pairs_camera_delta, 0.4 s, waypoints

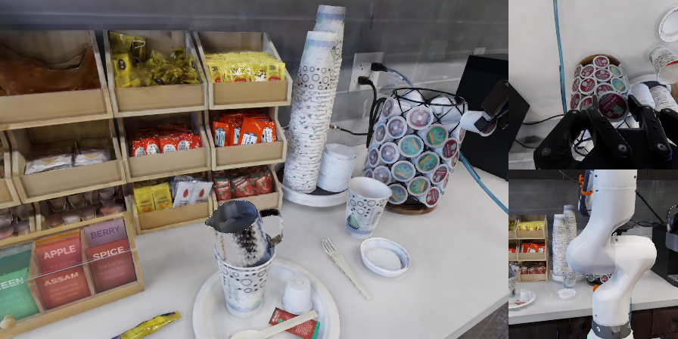R 449 -87 569, -16 61 77, -95 12 -30, 50. Camera 436, 4 -88 -48

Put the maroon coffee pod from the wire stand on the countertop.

position x=-30 y=+135 z=+28 rotation rx=+1.1 ry=-0.5 rz=+0.3 grip=-40
